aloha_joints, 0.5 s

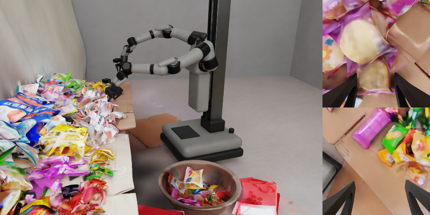R joints -108 48 -113 -63 68 34 -54, 461 -366 108, 19 17 -97, 65 -76 0, 67. L joints -67 5 -47 -53 19 50 -49, 620 -7 23, 23 -41 -88, -87 -49 0, 48. Camera 901 1768 613, -31 -88 -34, -94 33 0
[-1.163, 0.085, -0.828, -0.921, 0.328, 0.871, -0.853, 0.53, -1.885, 0.834, -1.967, -1.099, 1.195, 0.594, -0.943, 0.75]

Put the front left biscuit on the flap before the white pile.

[-1.108, 0.357, -0.816, -1.424, 0.718, 1.168, -0.466, 0.49, -1.885, 0.834, -1.967, -1.099, 1.195, 0.594, -0.943, 0.75]
